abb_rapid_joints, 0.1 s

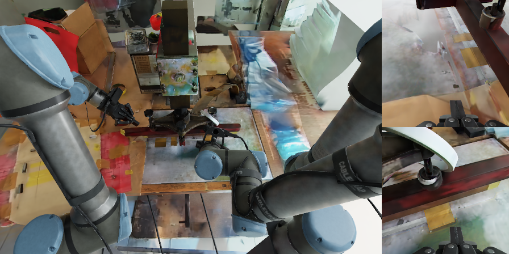R joints -9 -92 -149 -34 44 103, 363 -119 51, 70 -20 -68, -31 -95 -5, 0. L joints -70 -114 -112 -71 54 131, 505 219 36, -17 -69 -70, -97 23 1, 1. Camera -116 -13 764, 63 -2 -78, -4 -100 -1
T_ROB_R: MoveAbsJ [-8.5,-91.9,-149.3,-34.5,44.4,102.9], vmax, fine, tool0;
T_ROB_R: g_MoveTo 0.3;
T_ROB_L: MoveAbsJ [-70.2,-113.9,-112.4,-70.8,53.8,130.9], vmax, fine, tool0;
T_ROB_L: g_MoveTo 1.0;

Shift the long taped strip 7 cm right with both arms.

T_ROB_R: MoveAbsJ [-7.5,-102.3,-149.0,-26.3,38.9,106.1], vmax, fine, tool0;
T_ROB_R: g_MoveTo 0.0;
T_ROB_L: MoveAbsJ [-75.9,-122.1,-102.3,-88.2,54.3,153.7], vmax, fine, tool0;
T_ROB_L: g_MoveTo 0.3;
